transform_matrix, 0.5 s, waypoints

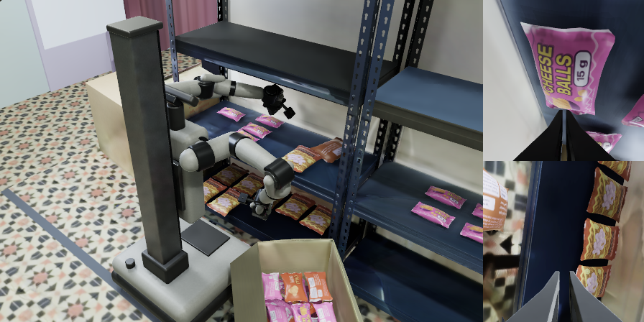R 250 -210 365, 52 37 -77, 78 17 60, 8. L 581 12 631, 25 40 -88, -97 2 -26, 3. Camera -892 -1052 1592, 63 53 -56, 65 -76 0
right matrix: -0.353 0.779 0.518 0.250 0.914 0.169 0.369 -0.210 0.200 0.604 -0.772 0.365; gripper: 0.008
left matrix: 0.083 -0.965 0.247 0.581 -0.917 0.024 0.399 0.012 -0.391 -0.259 -0.883 0.631; gripper: 0.003

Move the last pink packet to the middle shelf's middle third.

left matrix: 0.075 -0.985 0.153 0.525 -0.965 -0.033 0.259 0.192 -0.250 -0.168 -0.954 0.627; gripper: 0.088
